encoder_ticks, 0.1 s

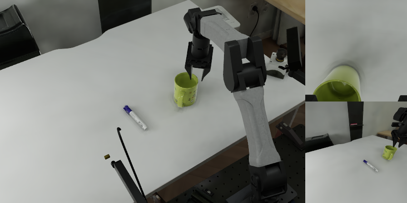R joints -16 139 126 -65 6 27, 470 -129 114, 18 -17 -97, -69 -72 0, 36. Camera -238 510 994, 58 -37 -73, -54 -84 0
1871,3631,3485,1314,2120,2361,36

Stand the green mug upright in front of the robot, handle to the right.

1867,3654,3469,1312,2115,2387,36
